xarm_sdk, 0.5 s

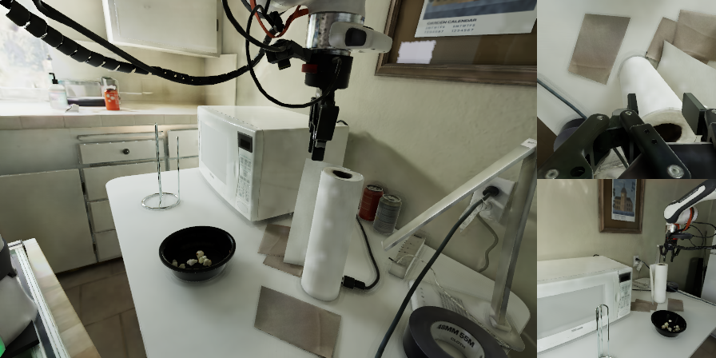R 481 -268 330, 2 1 -100, 77 64 2, 46. Camera 55 -513 453, 72 60 -36, 66 -75 8
arm.set_servo_cartesian([481.4, -268.5, 329.5, 178.7, 0.2, 129.8])
arm.set_gripper_position(443)

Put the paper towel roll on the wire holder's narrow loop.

arm.set_servo_cartesian([510.1, -312.9, 321.4, 179.6, -0.3, 129.7])
